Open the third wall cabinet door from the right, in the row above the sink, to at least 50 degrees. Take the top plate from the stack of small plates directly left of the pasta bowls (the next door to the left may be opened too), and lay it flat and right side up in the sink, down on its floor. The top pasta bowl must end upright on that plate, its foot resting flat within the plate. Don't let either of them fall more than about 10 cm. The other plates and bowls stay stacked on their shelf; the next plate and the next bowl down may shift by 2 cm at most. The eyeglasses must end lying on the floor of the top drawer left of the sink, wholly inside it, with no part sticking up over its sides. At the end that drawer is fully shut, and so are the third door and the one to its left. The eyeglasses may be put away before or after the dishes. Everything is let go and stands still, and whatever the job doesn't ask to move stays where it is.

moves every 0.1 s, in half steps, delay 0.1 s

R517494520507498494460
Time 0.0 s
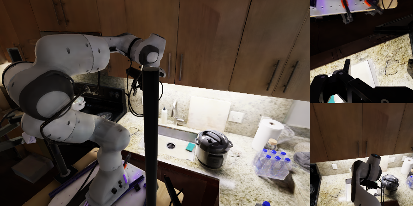C529 R479599433471596505424474559088e425539335

R536488543511496489460
R551484563517494485460
R562480574518492484466
R565476578519492482475
R567476578519490482484
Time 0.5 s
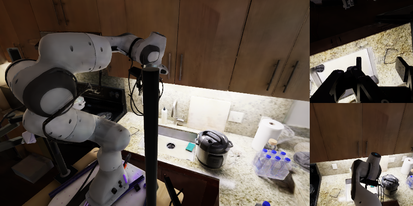C529 R486597442478597513421475556053e427537337

R569474579519490482494
R569474579519490482500
R569474579519490482500
R569474577520490483500
R569476577520490483500
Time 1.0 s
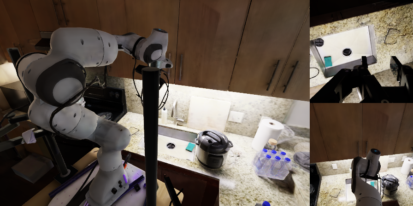C529 R498592457490596526416478549042e432533343

R569476577520490483500
R569476579520490483500
R568474581520490483500
R567474583520490483500
R566474585520490484500
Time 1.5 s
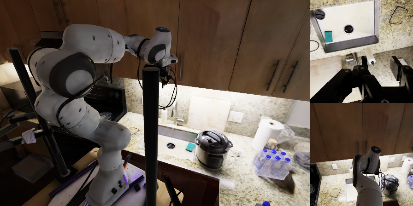C529 R509589469500593537412482543042e436531348

R566474585521490485500
R566476585521490485500
R568476585522490483500
R567476583520490483500
R566476585520490483500
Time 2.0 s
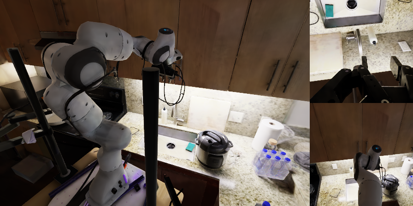C529 R522584485509586551408488537042e442528356

R568474585520490483500
R568474585520490483500
R568476585520492483500
R564478579520492484500
R558480573517492485500
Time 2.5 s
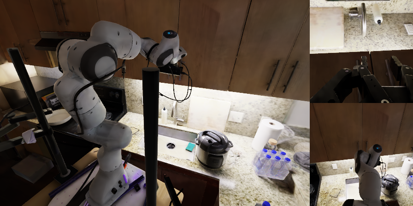C529 R531581497515578561405493532042e448526364

R550482560514492487500
R538484544511494489500
R532486537508496491500
R527486533508496492500
R525486532508496492500
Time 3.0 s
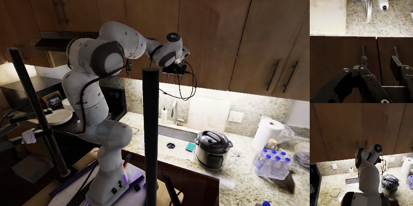C529 R538579505518572567404497529042e451526371

R524488530508496492500
R523490527507496494500
R522490525505496493500
R522490525505496493500
R520490524505498493500
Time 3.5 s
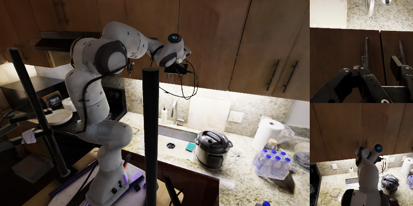C529 R541577509519569570404499528042e453526375

R516492520504498495500
R511494515
R508494512
R509492510
R508492508
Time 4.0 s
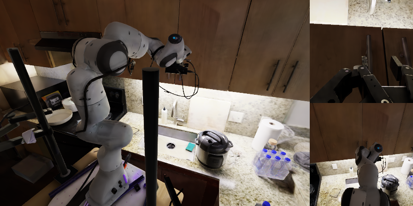C529 R542577511520568570404500527042e453526376

R508494508
R505498504
hold
hold
hold
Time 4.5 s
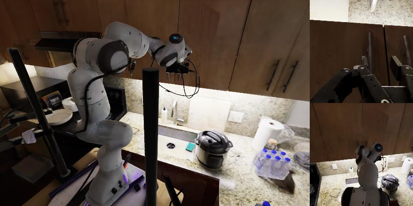C529 R543576512520567571404501527042e454526378

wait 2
R505498519
R511496540
R519494558
R523498564
R522500555
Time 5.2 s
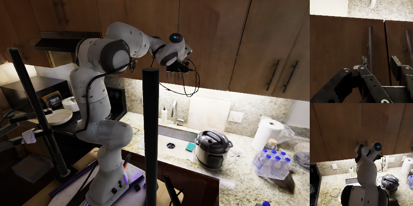C529 R545575518521566572404501527042e455527382

R519508547
R515510537
R511512531
R508510523
R506512518
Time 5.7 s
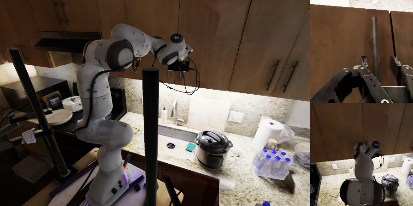C529 R548576525522566572404501528042e456528391

R503512514
R502514512
R502516512
R502516512
R501512509
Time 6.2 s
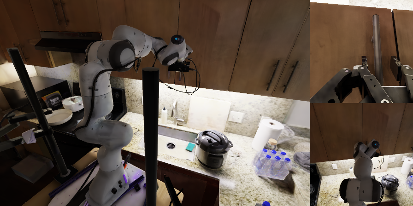C529 R548578528521566572404501527042e457529394

R500508504
R497504501
hold
R496502498
R496504498
R497504497
